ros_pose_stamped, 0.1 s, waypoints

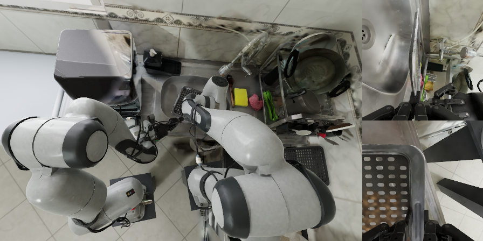R 307 -209 115, -21 14 -97, -83 50 25, 22. L 338 -130 110, 40 -90 -17, 17 -11 98, 4. Camera 97 -13 1014, 25 -12 -96, -16 -98 8
right_pose: {position: {x: 0.3068, y: -0.2093, z: 0.1145}, orientation: {x: 0.485, y: -0.865, z: -0.112, w: 0.056}}
right_gripper: {position: 0.0225}
left_pose: {position: {x: 0.3376, y: -0.1297, z: 0.1102}, orientation: {x: 0.737, y: 0.200, z: 0.100, w: 0.638}}
left_gripper: {position: 0.0037}

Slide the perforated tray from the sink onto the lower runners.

right_pose: {position: {x: 0.3067, y: -0.2089, z: 0.1138}, orientation: {x: 0.482, y: -0.867, z: -0.112, w: 0.054}}
right_gripper: {position: 0.0397}
left_pose: {position: {x: 0.3384, y: -0.1295, z: 0.1106}, orientation: {x: 0.736, y: 0.200, z: 0.098, w: 0.639}}
left_gripper: {position: 0.0002}
